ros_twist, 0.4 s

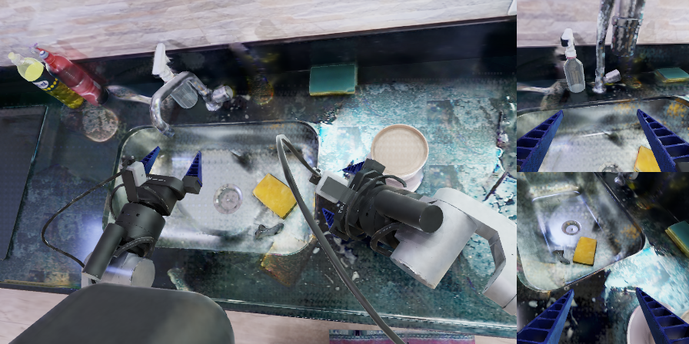R 367 -117 229, 41 61 -68, 89 -44 15, 86. L 439 223 263, 96 -14 -26, -13 -99 3, 103. Camera 150 -200 1005, 30 29 -91, 9 -96 -27

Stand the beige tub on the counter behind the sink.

right_twist: {linear: {x: 0.033, y: -0.225, z: 0.071}, angular: {x: 0.32, y: -0.05, z: -0.89}}
right_gripper: {position: 0.103}
left_twist: {linear: {x: 0.000, y: 0.000, z: 0.000}, angular: {x: 0.00, y: 0.00, z: 0.00}}
left_gripper: {position: 0.103}
